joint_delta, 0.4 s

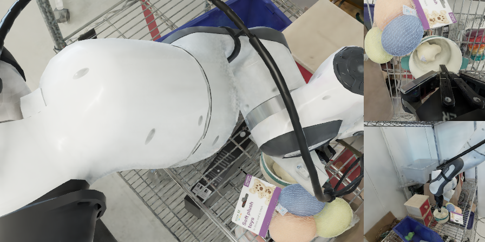R joints -13 48 3 -88 7 140 -24, 714 -105 83, 8 11 -99, -15 98 10, 0. Camera 328 -250 885, 27 36 -89, 79 -61 0

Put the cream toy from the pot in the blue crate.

R511499489495480498529500
